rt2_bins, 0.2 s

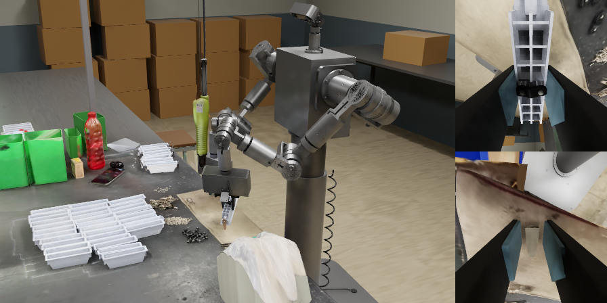R 352 -100 15, 0 0 -100, -42 91 0, 23. L 394 177 96, -18 -29 -94, 84 -55 1, 24. Camera 942 1678 871, -32 -88 -34, -94 34 0

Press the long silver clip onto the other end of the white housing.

0 128 128 130 128 128 128 186 128 128 128 128 128 128 212
